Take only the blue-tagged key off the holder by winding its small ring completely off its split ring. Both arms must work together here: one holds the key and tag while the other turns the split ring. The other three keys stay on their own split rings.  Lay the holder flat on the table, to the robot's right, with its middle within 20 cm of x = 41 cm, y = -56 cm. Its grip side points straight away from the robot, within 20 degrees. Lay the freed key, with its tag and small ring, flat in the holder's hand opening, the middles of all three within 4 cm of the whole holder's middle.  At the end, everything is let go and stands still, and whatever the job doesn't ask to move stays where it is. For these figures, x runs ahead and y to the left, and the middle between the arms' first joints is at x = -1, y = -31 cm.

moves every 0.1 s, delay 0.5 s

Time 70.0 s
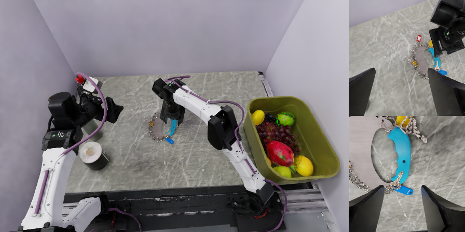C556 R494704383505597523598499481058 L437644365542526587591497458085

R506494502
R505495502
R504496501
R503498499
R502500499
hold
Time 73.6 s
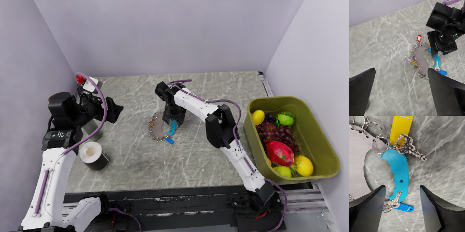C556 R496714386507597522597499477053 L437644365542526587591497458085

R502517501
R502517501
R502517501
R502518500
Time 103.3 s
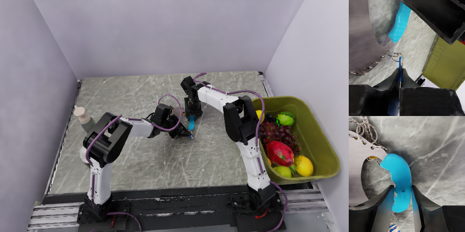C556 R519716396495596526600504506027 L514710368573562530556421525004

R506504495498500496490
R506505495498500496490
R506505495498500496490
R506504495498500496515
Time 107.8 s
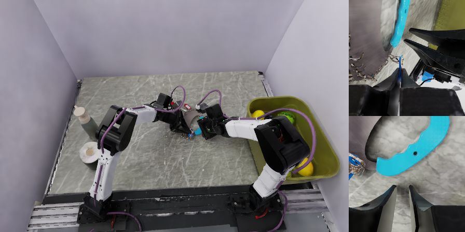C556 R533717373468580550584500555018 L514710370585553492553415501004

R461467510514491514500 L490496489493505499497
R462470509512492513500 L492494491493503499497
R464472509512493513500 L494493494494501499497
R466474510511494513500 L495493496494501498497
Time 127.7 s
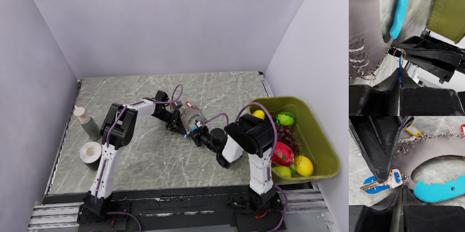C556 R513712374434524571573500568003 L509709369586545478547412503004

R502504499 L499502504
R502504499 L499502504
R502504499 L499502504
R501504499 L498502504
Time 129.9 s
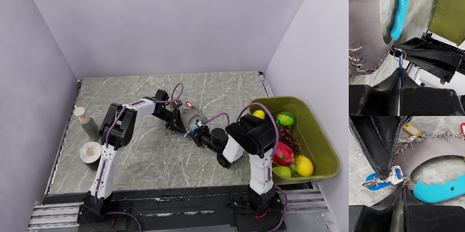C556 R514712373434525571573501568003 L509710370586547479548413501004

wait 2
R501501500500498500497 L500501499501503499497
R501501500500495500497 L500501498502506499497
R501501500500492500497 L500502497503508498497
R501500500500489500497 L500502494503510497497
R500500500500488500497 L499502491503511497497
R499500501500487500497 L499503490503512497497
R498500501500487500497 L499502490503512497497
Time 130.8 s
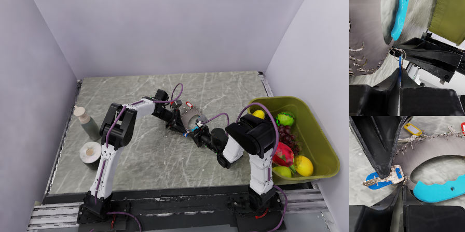C556 R514713373434525570573501568003 L508710371586547478548412500004

R498499502501487500497 L499502489503513498497
R497499502501487501497 L499502488503513498497
R497499502501487501497 L500502487503513498497
R497499501500489501497 L500502487501510499497
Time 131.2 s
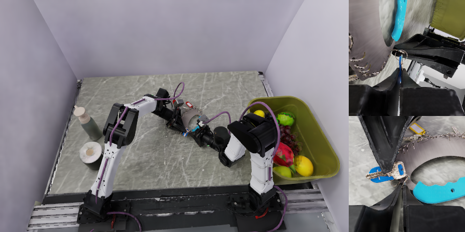C556 R515713373428526564567501574003 L508711372585545473545411494004

R496499501500492501497 L500502487500507499497
R496499501500494501497 L500501487499505500497
R497498503501496501497 L501501488500504500497
R498498504501497501497 L502500490499503500497
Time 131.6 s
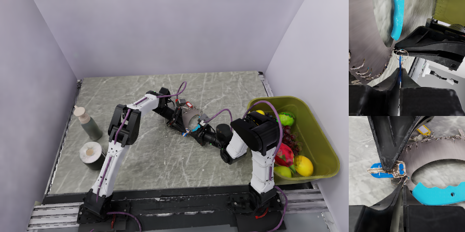C556 R515713373422526557559501580003 L508711372583544466542410486004

R498498505 L503500491
R498498505 L503500491
R498498504 L503500492
R499500502 L503500493
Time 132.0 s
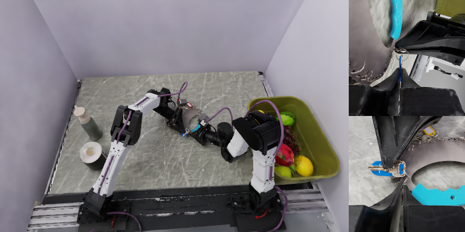C556 R515713372420526554556501583003 L508712371582544464540410483004

L503500494
L502500496
L502499497
R500498501 L501499499
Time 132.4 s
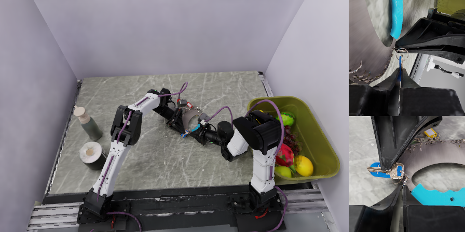C556 R514713373418525552554501584003 L507712371582544463540410482004

R500498501
R500498502
R500498502
R500498502
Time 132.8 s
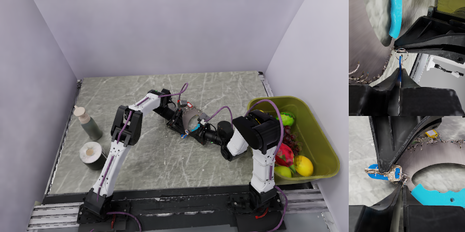C556 R514713373418525551553502585003 L508712370582544462540410483004

R500498501
R500498501
R500498501
R500498501
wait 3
L501500499504502498497
L502501498507504497497
L503502498510505495497
L503502497513506494497
L503503498515508492497
L502503500518509491497
R500498501 L502500500516507493514
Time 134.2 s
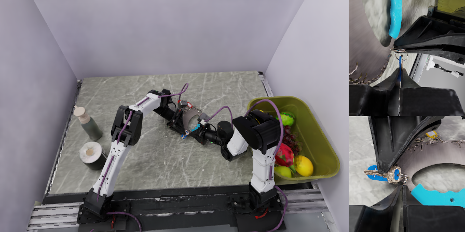C556 R514713373418525551553501585003 L508712369581544462539410481004

R500498501 L503498499512505496506
R500498501 L503497499509504498506
R499501498 L504492501509503498500
R498502496498497500497 L500491504508502497500
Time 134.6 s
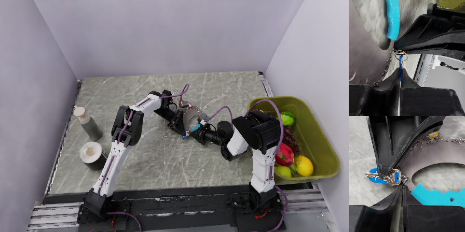C556 R514713373418526551553502585003 L508714369582542462533410472004

R498503495498497500497 L497491505508501497500
R498503496498498500497 L494491504508501497500
R498503496498498500497 L493491502508501498500
R498502496 L491490502508501498500
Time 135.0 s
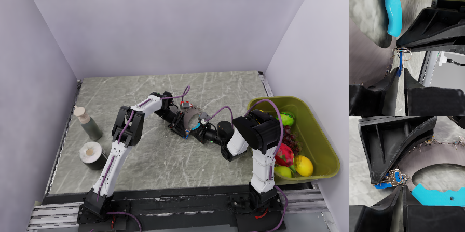C556 R515712374419524554556500583003 L509715367581542460531410468010

R498502497 L489489504508501497500
R498501497 L488488506509500497500
R499501498 L488487507509500497500
R499501498 L489485507509500497500
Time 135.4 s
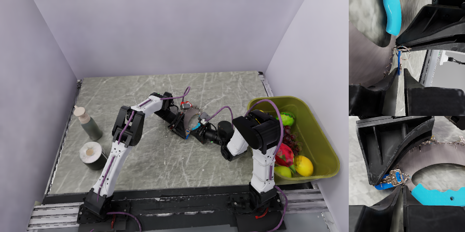C556 R515712374419524554555500583003 L508716366581542459531410468010

L490483508509500497500
L490482507509500497500
L491482507509500498500
L494483508509500498500
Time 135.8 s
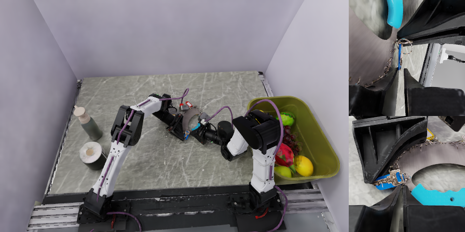C556 R514712374418524553554500584003 L505716364581542458531410469010

L496485508509500498500
L497486508508500497500
L497487508508500497500
L498486508509500497500
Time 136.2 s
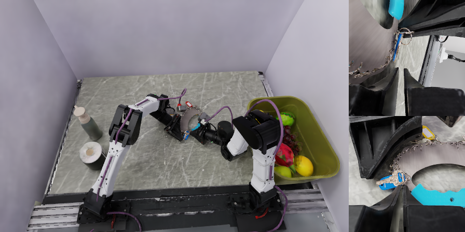C556 R514712373418524552554501584003 L503716364581542458530410468010

L498487508508500498500
L499491507506500498500
L500497505504500499500
L501504503
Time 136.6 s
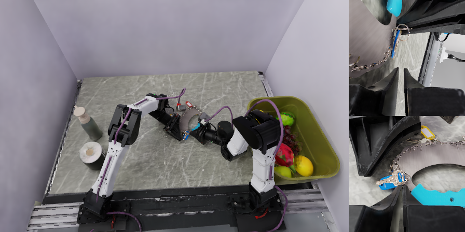C556 R514712373418524552554501584003 L503715364581542459530410468010

L501505502
L501504501
L501503500
L501503499
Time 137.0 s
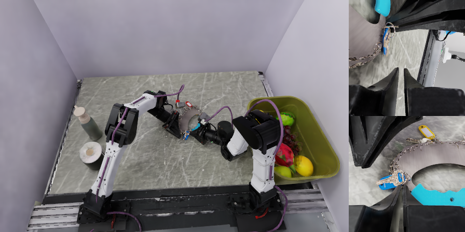C556 R514713373418525552554501584003 L502710365581543461529412462010

L501503499
L500503499
L500503498
L500502498
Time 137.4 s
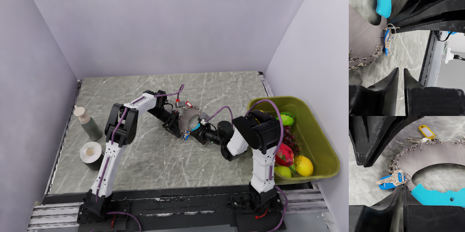C556 R514713373418525552554501584003 L502711366581544462529413461010

L500502498
L500502498
L500502498
L500502498
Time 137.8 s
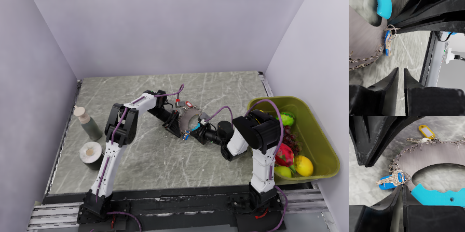C556 R514713373418525552554501584003 L502711366582544462529413461010

L500502498
L500502498
L500502499
L500502499
L501501500502500500500
L501500501505499500500
L503499504511496501500
L505492509519494500500
L508480517528492499500
L513470526535491497500
L516471530537491497500
L516476530536490497500
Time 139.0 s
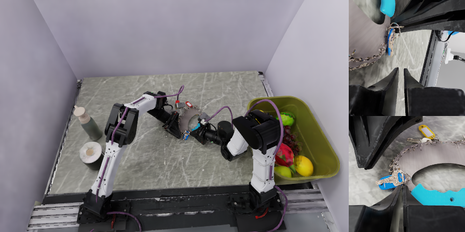C556 R514713373418525552554501584003 L501715364581545462531412463010

L514482529534490498500
L512484527532490499500
L513482528533489498500
L515480529535489498500
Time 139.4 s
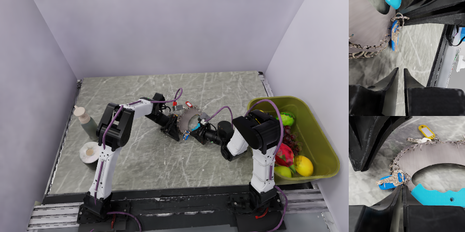C556 R514713373418525552554501584003 L501713364582553478537422449010

L516479528536489497500
L517479529537489497500
L516478529537488496500
L515477530537488496500
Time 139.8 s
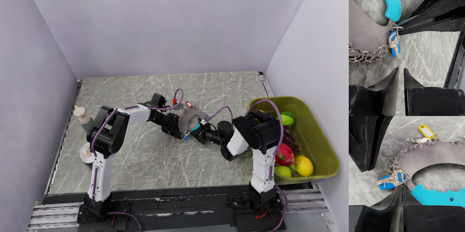C556 R514713373418525552554501584003 L502713367580559496544437436010

L514474530533489495500
L513471530529491495500
L511470528523493495500
L508470525518495495500
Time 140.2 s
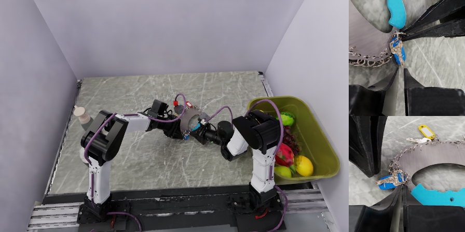C556 R514713373418525552554501584003 L504716367577561519551458425010

L507471522514496495500
L506472518512497495500
L506473516511498495500
L506473515511498495500
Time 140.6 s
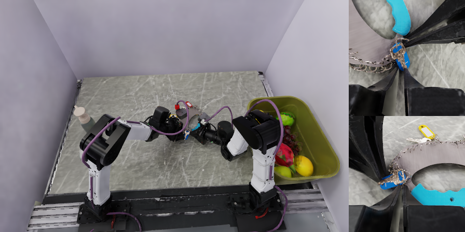C556 R514713373419525552554501584003 L506716369575558532556471422010

L506475513510499495500
L505482509507499496500
L502492505504500498500
hold
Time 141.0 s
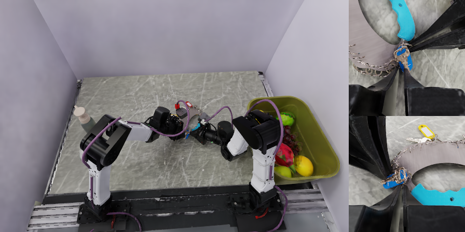C556 R514713373419525553554501584003 L506715371575556536557474422010

L499504499
L500505498
L500505497
L499505498
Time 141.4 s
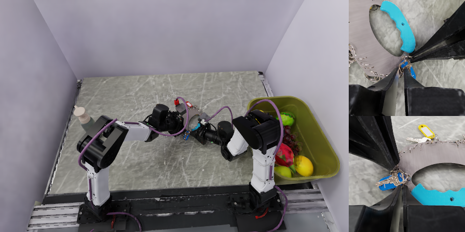C556 R514713373419525553554501584003 L508708375576549542557478421010

L499505498
L499504498
L500504498
L499504498
L499504499
L499504499
L500503499
L500503498
L500503499
L500503499
L500503499
L501504498
L503504496
L505505496
L507505497
L507506500
L507505503
L506501506
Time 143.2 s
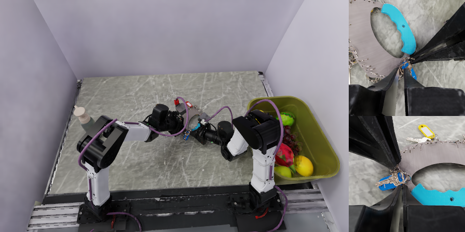C556 R514713373419525553554501584003 L508709375576549542557479421010

L507498508
R500498501 L509497508502498499500
R499498501 L509495508502498498500
R499497501 L508495508502498498500
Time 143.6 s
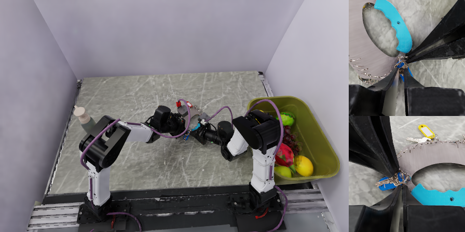C556 R515713373419525552554501584003 L509712373576551539556478420010

R498497501 L507495507502498498500
R499497501 L507495507502498498500
R499497501 L507495507
R499497501 L507495507
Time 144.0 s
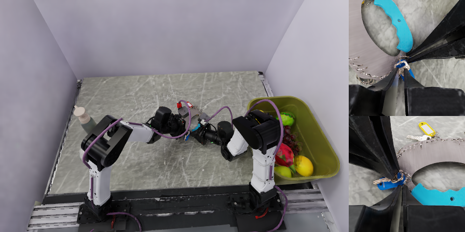C556 R515714373419526553555501584003 L510713373576552540556478420010

R498497501 L506495506
R498497500 L504496504
R498497501 L502497502
R499497501 L501498501
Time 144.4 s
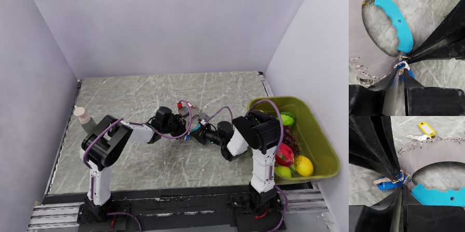C556 R515714373419526553555501583003 L510713373576551540557478420010

R499498501
hold
hold
hold
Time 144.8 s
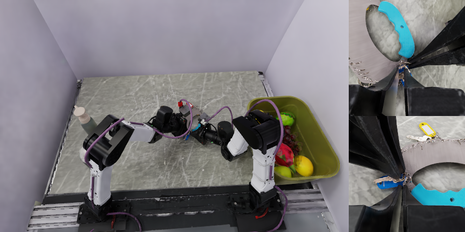C556 R515713373419526553555501583003 L511712375576550542558479421010

hold
hold
hold
hold
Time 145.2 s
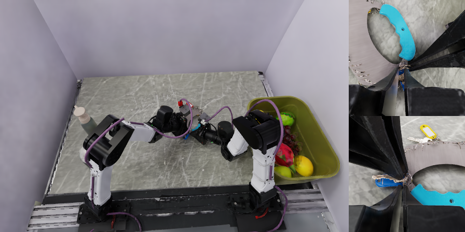C556 R515713373418525552554501584003 L512711375576549542558479421010

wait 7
L499501498
L498503498
L497503497
L495503496
L495503495
L494503494
L494503493
L493503493
L494502492
L494502493
L494502493
L494502493
L494502492
L495502493
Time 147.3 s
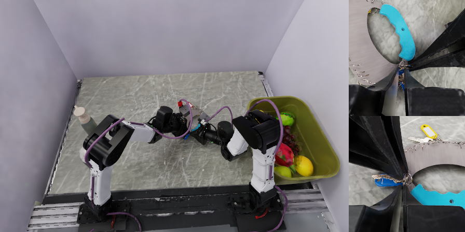C556 R514713373418525552554501584003 L511712375576549543558479421010

L496502494
L498502497
L498502498
L498502499
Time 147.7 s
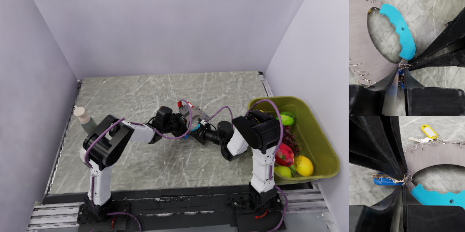C556 R514713373418525551553501585003 L511712375576548543558479421010

L498502499
L498502499
L498502500
L499502500
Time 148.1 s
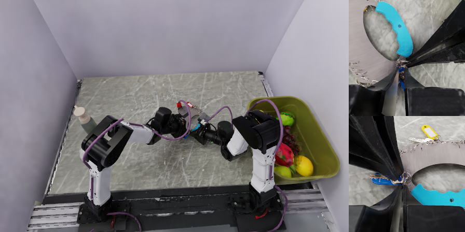C556 R514713373418525551553501585003 L510712374577549542557479421010

L499502500
L499502501
L499502501
L499501501
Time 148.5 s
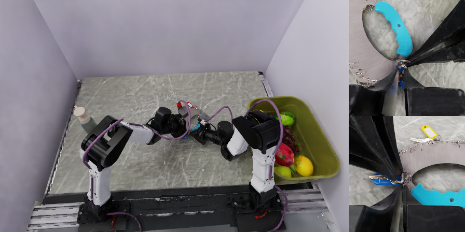C556 R514713373418525552553501584003 L510712373577549541557478420010

hold
L500500502
L500500502
L500500502
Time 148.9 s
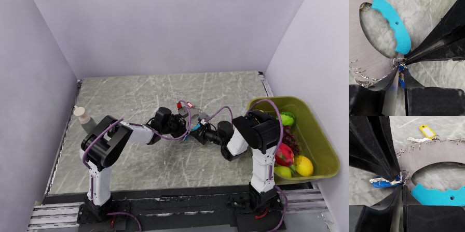C556 R515713374419525553555501584003 L510712373577549541557478420010

L500500502
L500500502
L500500502
L500500502
L500499502
L500499502
L500499502
L500499502
L500499502
L500499502
L501499502
L501499502
L501499502
L501499501
L501499501
L501499501
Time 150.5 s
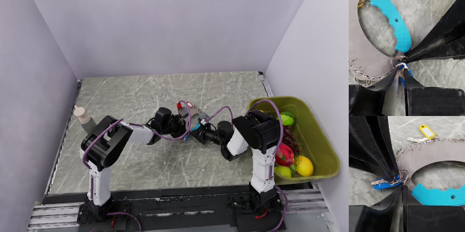C556 R515713374419525553555501584003 L510712373576550541557478421010

hold
L501499501
L501499501
hold
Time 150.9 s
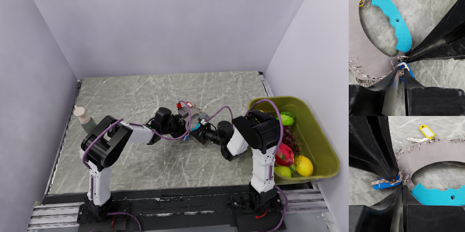C556 R515713374419525553555501584003 L510712373576550541557478421010

hold
hold
hold
hold
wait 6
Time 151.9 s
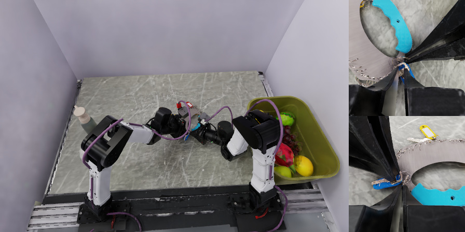C556 R515713374419525552554501584003 L510712373576550541557478421010

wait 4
L500498500
L499496500
L499493499
L498490499499500500500
L497489501494501500500
L496488502490502499500
L495487503482503499500
L496488503477504497500
R501502500 L497492500472505497500
R501502500 L496499494467506497500
R501502499 L495503488465506498500
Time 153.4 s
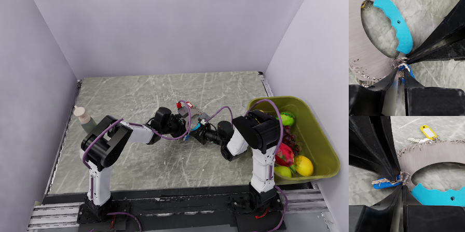C556 R514713373418524552554501584003 L509712374576551541557477421010

R501502500 L495502486466507498500
R502502500 L496498485467507498500
R502502500 L497495486467507497500
R501502500 L496495486466506497500
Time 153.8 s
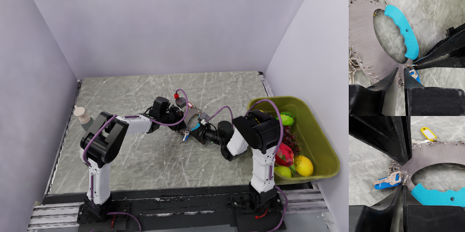C556 R514712373418524552554500584003 L507709381579555529555460426010

R501502499 L496495485465506497500
R501502500 L497497483464506497500
R502502500 L499497482463506497500
R501502499 L500496480463506496500
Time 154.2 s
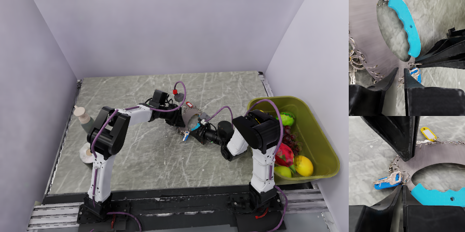C556 R514712373418524552554500584003 L507710383581558512551442436010

R500502499 L500494480464505496500
L499493479465505496500
L499494480465504497500
L499494480468504498500
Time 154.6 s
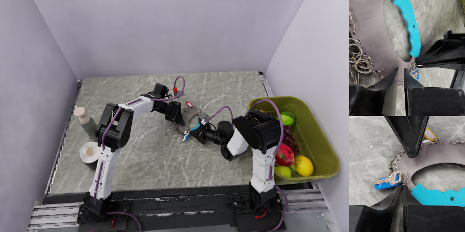C556 R514712373418524552554501584003 L507713385582557495547427451010

L497494480471504499500
L495493479478503500500
L494493480483502501500
L493493480487502501500
